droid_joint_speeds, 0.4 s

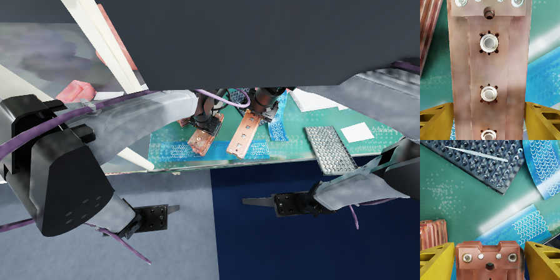R joints 37 103 95 -75 20 70, 318 -138 185, 30 -21 -93, -56 -83 1, 60. L joints -42 108 84 -52 -2 -8, 312 41 110, 22 -14 -96, -54 -84 0, 60. Camera 44 71 557, 42 -8 -90, -8 -100 5

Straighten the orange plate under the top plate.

[0.00, 0.00, 0.00, 0.00, 0.00, 0.00, 0.79, -0.02, 0.07, 0.12, -0.05, 0.00, -0.02, 0.79]
